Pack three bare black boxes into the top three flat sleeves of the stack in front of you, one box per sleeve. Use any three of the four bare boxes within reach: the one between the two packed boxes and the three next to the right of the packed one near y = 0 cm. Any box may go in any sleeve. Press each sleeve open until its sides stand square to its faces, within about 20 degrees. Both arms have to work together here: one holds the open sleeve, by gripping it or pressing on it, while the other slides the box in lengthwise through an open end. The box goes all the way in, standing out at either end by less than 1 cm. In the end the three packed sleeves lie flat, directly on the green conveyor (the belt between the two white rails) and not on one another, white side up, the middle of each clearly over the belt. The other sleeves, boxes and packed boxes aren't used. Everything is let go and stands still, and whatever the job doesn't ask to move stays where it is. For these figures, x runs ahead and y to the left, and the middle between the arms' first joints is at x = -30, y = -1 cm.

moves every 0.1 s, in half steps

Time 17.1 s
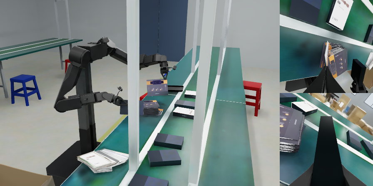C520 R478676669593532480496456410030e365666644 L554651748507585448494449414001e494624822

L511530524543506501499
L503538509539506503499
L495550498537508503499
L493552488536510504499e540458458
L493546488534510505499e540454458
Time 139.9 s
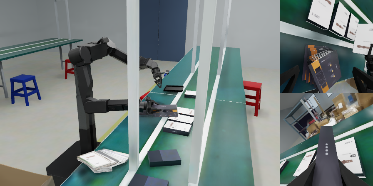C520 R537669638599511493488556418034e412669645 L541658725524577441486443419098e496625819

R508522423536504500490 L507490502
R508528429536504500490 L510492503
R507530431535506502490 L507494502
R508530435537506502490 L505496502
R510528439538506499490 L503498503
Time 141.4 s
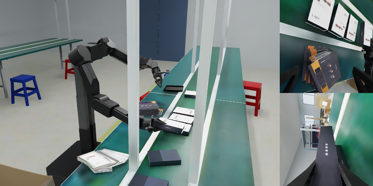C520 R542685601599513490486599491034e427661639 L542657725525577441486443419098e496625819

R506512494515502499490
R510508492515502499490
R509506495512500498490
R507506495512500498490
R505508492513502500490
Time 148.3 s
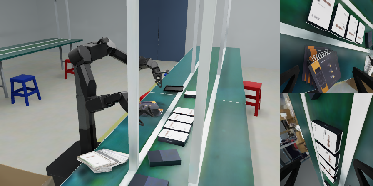C520 R515675599576565492440574529099e418663635 L542657725525577441486443419098e496625819

done
